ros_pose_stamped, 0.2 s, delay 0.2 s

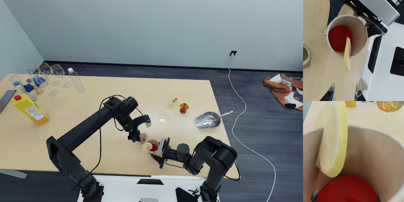R 198 -9 73, 28 94 -19, 96 -29 -1, 59. L 208 61 200, -24 -45 -86, -89 -25 38, 23. Camera -86 -2 872, 62 1 -78, 3 -100 1
right_pose: {position: {x: 0.1985, y: -0.0086, z: 0.0733}, orientation: {x: -0.621, y: -0.459, z: -0.508, w: 0.381}}
right_gripper: {position: 0.0591}
left_pose: {position: {x: 0.2076, y: 0.0612, z: 0.1997}, orientation: {x: 0.790, y: -0.553, z: 0.033, w: 0.263}}
left_gripper: {position: 0.0231}

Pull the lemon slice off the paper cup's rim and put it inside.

right_pose: {position: {x: 0.1985, y: -0.0086, z: 0.0731}, orientation: {x: -0.622, y: -0.458, z: -0.508, w: 0.380}}
right_gripper: {position: 0.0557}
left_pose: {position: {x: 0.2042, y: 0.0380, z: 0.1714}, orientation: {x: 0.781, y: -0.565, z: 0.029, w: 0.264}}
left_gripper: {position: 0.0225}
